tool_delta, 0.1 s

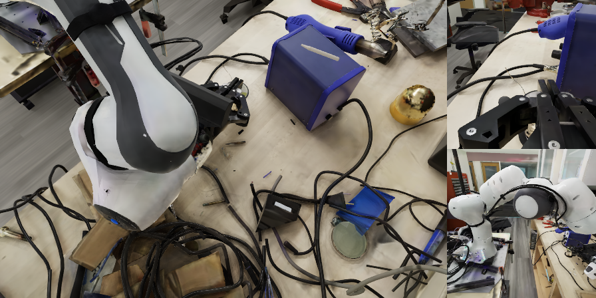R 25 479 382, 48 25 84, 87 0 -50, 6. Camera 555, 0 89 45, 100 0 0

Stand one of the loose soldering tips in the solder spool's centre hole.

R498498501501499500494
